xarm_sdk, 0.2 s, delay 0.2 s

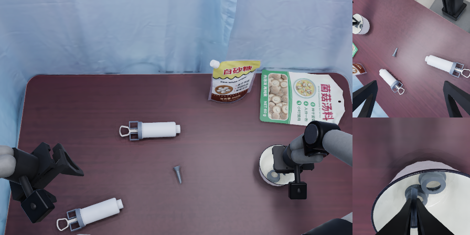R 340 -281 51, -1 -1 -100, -1 100 -1, 6. L 214 248 355, -10 -55 -83, -56 72 -41, 78. Camera 20 24 1166, 39 0 -92, 0 -100 0
right.set_servo_cartesian([339.7, -280.8, 51.1, -179.6, -0.6, -179.3])
right.set_gripper_position(61)
left.set_servo_cartesian([214.1, 247.9, 355.5, -153.6, -22.4, -152.6])
left.set_gripper_position(737)

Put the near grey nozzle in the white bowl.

right.set_servo_cartesian([340.9, -280.2, 51.0, -179.6, -0.5, -179.4])
right.set_gripper_position(173)
left.set_servo_cartesian([214.0, 247.8, 355.3, -153.6, -22.5, -152.6])
left.set_gripper_position(739)
